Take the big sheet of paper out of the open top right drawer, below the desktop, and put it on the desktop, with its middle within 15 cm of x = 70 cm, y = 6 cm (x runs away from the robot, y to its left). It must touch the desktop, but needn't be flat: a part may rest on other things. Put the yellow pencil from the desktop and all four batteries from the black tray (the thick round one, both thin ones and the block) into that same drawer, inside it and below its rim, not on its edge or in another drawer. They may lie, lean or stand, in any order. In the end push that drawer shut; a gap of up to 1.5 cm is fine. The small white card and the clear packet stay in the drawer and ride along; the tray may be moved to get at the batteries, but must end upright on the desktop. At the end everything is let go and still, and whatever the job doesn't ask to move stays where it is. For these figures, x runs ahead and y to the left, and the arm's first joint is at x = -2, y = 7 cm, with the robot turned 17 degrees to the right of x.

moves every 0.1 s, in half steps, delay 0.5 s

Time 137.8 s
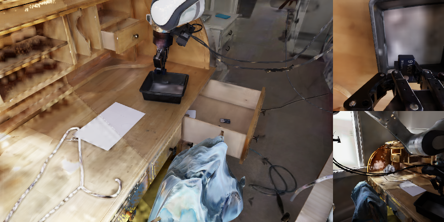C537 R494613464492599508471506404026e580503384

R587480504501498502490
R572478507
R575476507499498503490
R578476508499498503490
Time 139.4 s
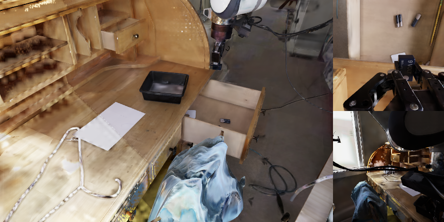C537 R550608463500600504464503407026e603479377

R535560527501502504490
R525554529
R517566532501502504490
R507574536
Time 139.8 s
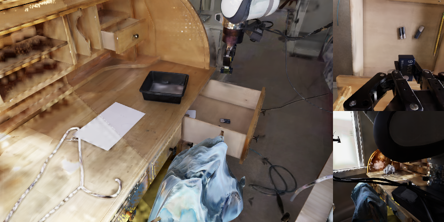C537 R560612463500600502462502408026e606478377

R506584537501502504490
R501570538
R499574542499502503490
R497578546
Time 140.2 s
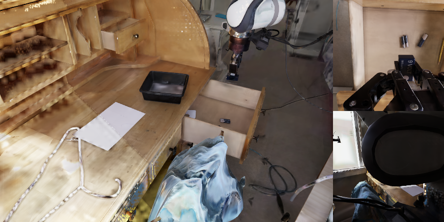C537 R568621462501600501459501409026e606480380

R495588549501502504490
R494574548
R494580548501502504490
R491582547
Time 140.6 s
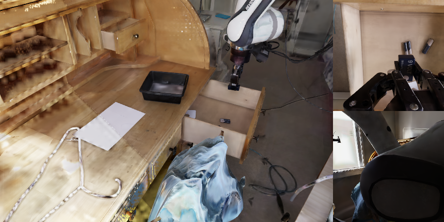C537 R571632462501600500458501409026e604486386

R491584547502502503490
R490572546
R487566545
R487554545
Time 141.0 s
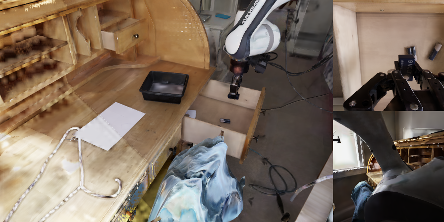C537 R573644462502600499456500410026e601493391

R486546543
R488540542503500505490
R486534541503500505490
R488530539502500506490
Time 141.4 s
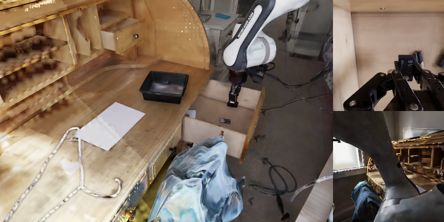C537 R573655463502600498455500411026e599500396

R488528539
R490526538
R490526538
R490522538503498505490
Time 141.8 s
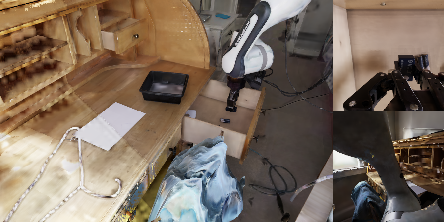C537 R573661463503600499455500411026e598505399

R489516537503498505490
R489512537503498505490
R490508536
R490506536
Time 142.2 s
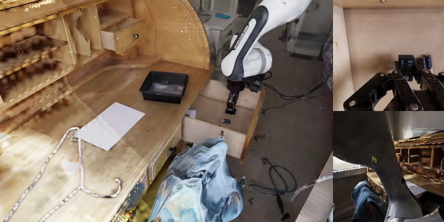C537 R573664464502600498454499411026e598508400

R490506536
R492506532
R494506523
R497504514
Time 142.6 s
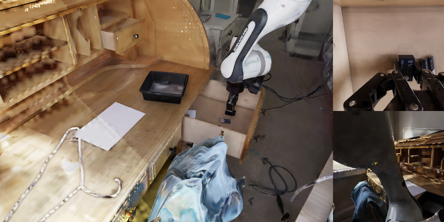C537 R573666464502600498454499411026e598510401

R498502504
hold
R502496496
R502496496
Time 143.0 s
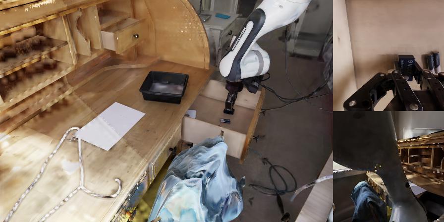C537 R572667467500600499454499411026e598511402

R502496496
R502496496
R502496496
R502496496
